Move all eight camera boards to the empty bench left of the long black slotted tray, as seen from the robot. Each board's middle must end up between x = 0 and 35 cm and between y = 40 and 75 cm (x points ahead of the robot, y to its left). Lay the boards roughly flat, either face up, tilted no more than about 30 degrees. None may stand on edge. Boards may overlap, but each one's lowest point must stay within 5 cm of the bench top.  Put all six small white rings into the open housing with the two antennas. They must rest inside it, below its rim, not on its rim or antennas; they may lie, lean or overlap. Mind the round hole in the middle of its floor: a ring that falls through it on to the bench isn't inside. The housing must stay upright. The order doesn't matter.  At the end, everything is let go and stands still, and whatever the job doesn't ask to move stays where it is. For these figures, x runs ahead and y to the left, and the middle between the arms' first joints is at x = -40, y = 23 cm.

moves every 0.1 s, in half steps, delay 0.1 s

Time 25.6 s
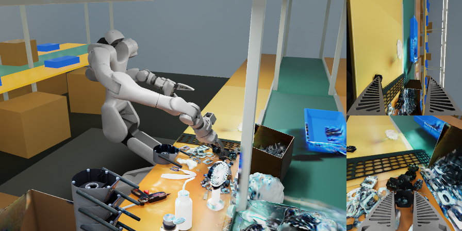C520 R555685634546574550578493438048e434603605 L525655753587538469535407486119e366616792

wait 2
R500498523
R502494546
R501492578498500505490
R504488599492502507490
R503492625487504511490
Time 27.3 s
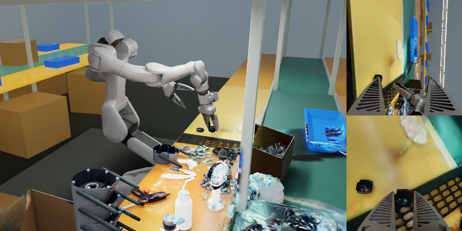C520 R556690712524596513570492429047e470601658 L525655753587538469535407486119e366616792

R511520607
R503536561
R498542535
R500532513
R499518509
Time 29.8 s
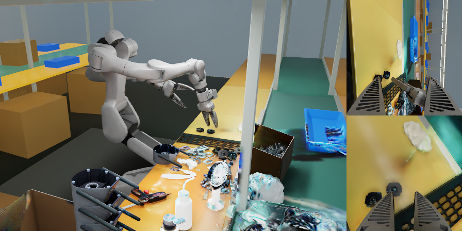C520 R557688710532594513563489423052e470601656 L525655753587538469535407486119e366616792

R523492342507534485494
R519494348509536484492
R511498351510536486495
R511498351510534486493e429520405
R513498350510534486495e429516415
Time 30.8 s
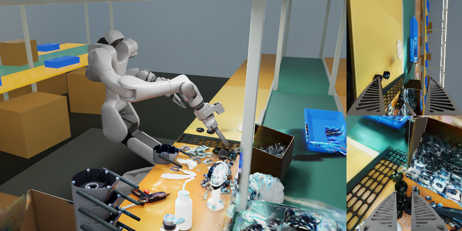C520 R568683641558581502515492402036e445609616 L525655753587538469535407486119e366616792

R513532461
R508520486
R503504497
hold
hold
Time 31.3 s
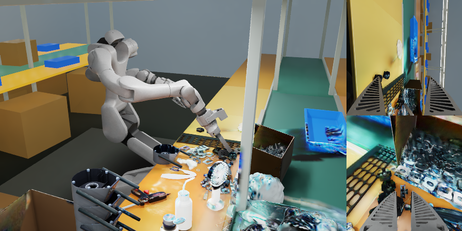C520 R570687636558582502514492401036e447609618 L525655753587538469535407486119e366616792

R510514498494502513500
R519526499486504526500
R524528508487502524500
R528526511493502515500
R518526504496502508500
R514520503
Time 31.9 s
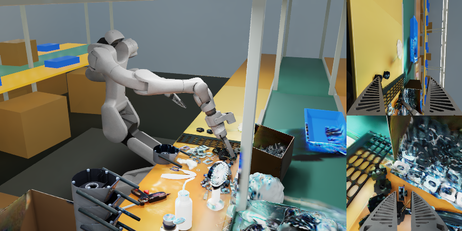C520 R574695635544590493513486402036e460605631 L525655753587538469535407486119e366616792

R509514501
R505506502
R503500501500498500475
R500500500500498500475
R499498498500500500486
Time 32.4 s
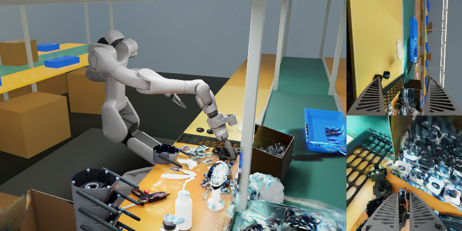C520 R576697635544590494514486402025e462605634 L525655753587538469535407486119e366616792

R499500498500500500486
R499500496500500500486
R499486498
R497472499
R496454499
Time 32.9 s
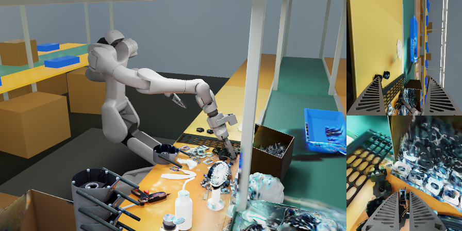C520 R576695635544589494514486402025e462604633 L525655753587538469535407486119e366616792

R493444498
R496452499
R495464498
R496480499
R497492499
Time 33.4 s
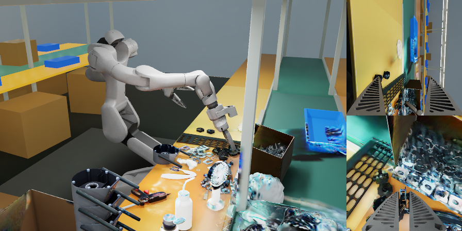C520 R575685635544589493514486402025e462601631 L525655753587538469535407486119e366616792

hold
hold
R504496524498498501490
R513492546497496499490
R526492582488478491490
R533494601478464487490
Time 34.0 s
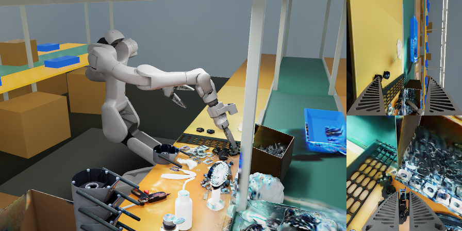C520 R578683643547588492519481404025e464601633 L525655753587538469535407486119e366616792

R534500609475454484490
R535502607473452484490
R533500603472450482490
R533496603472450482490
R531498597472450482490
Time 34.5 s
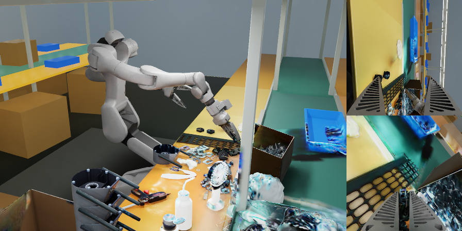C520 R586685667562578493551453428025e465601636 L525655753587538469535407486119e366616792

R534496598472450482490
R531498602472450482490
R532496605472450482490
R534500617472450482490
R541502623472450482490e514514555
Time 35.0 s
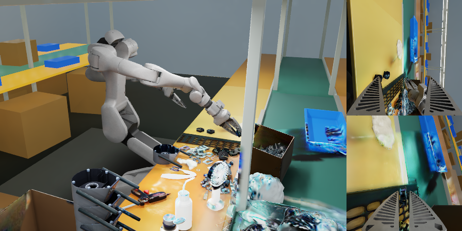C520 R595685690574567504565429472025e467602643 L525655753587538469535407486119e366616792

R534518615483468489490e509534576
R522546601495486498490
R510556567498494501490
R499554537
R493540515
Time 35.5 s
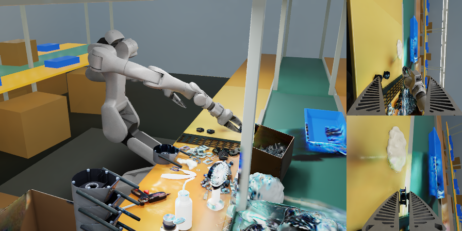C520 R602692709577563510564424487024e468608659 L525655753587538469535407486119e366616792

R493526509
R496514506501498502514
R498508505500498500510
R498504505500498500507
R497506503
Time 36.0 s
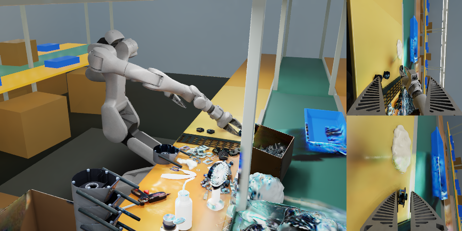C520 R601695709577563510564424487034e467610661 L525655753587538469535407486119e366616792

R497504503
R496504501
R496504501
R498504501
hold
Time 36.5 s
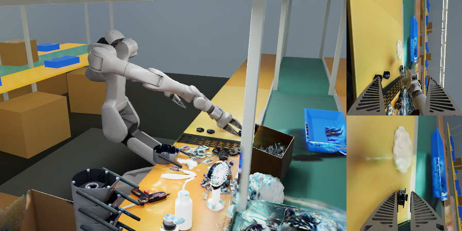C520 R601695710577563511564424488034e467610661 L525655753587538469535407486119e366616792

hold
hold
hold
R492494501
R485488499
R478474487
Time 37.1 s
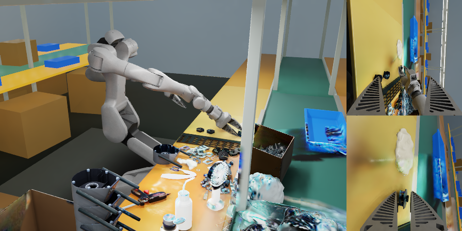C520 R598695711576564512565425488034e467609658 L525655753587538469535407486119e366616792

R473464484
R465460464501502502500
R459462445500502506500
R458466409504500516507
R459470387504498524507
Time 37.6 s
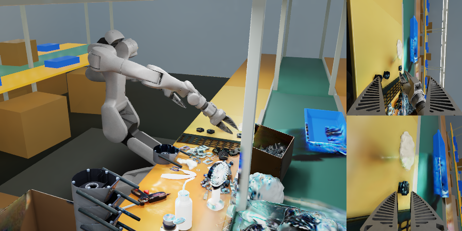C520 R587689703571569514570430488036e466601642 L525655753587538469535407486119e366616792

R461472370506498528511
R462472373507498530508e465450417
R463472371507498531511e465462434
R462476373508498533508
R466474372508498533511
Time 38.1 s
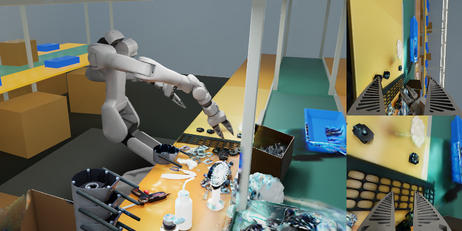C520 R573687672546586521589456488053e461589623 L525655753587538469535407486119e366616792

R467476374507498531508
R465478376505498526505
R464482377504498524500
R470494394504498516500e497526503
R475508415501498508500e494530500
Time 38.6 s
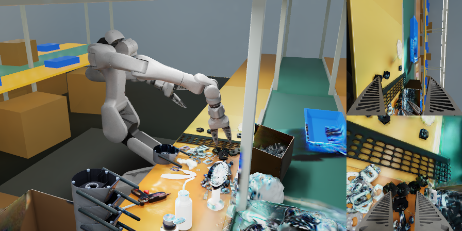C520 R563683642523594526597479489060e459588620 L525655753587538469535407486119e366616792

R481526454
R497530480
R502516499
R503504503
R505496502
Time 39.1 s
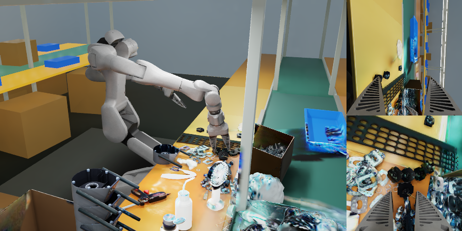C520 R560688636521594526598481490060e458592621 L525655753587538469535407486119e366616792

R505496502
R505496502
R505496502
R504498501
hold
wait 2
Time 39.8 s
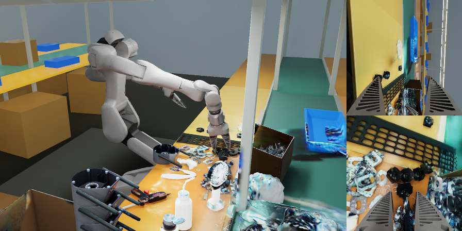C520 R561688636521594526598481489060e460592623 L525655753587538469535407486119e366616792

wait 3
R504510505486500503500
R510520509470498507500
R511520513466496506500
R513520512468496505500
R509524507481498505500
R507526506494500502500
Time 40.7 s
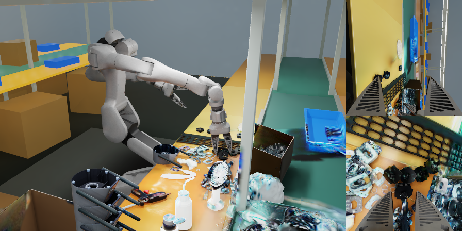C520 R564693638517598504598483496060e465592630 L525655753587538469535407486119e366616792

R500532500
R500530500
R501518502
R499510503
R498504501500500500479
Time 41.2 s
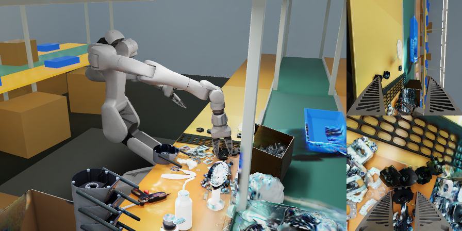C520 R564699638516599503599484496060e466596635 L525655753587538469535407486119e366616792

R500500500500500500479
R499500496500500500488
R499500496500500500488
R499500498500500500488
R499484498
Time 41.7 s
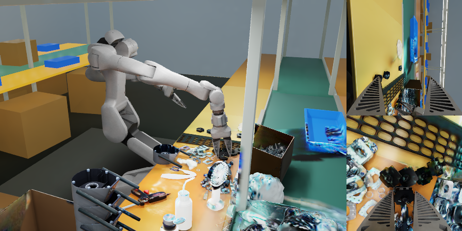C520 R564699638517599503599484496051e466595634 L525655753587538469535407486119e366616792

R499470498
R500452494
R498442494
R500448494
R500460494
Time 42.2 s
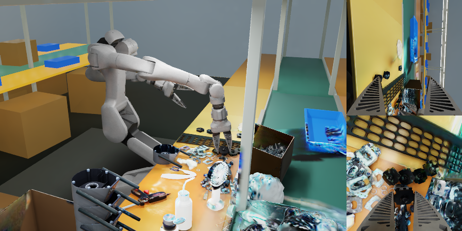C520 R564689639517599503599484497051e466590631 L525655753587538469535407486119e366616792

R500478494
R501492496
R499498496
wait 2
R500494523
R501492549
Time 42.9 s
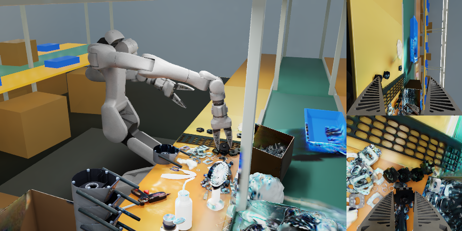C520 R563686639516599503599484496051e466586630 L525655753587538469535407486119e366616792

R506490587501502497490
R511488613504504492490
R509492631505506490490
R510498637507506489490
R508502640506506487490
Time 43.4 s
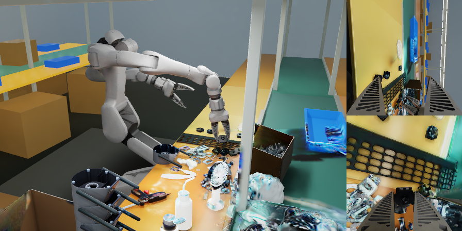C520 R566684667523597506597477491051e468585636 L525655753587538469535407486119e366616792

R505506641506508487490
R501510642507508489490e514540557
R502510644507508489490e513548565
R497518642507508489490
R498514646507506489490
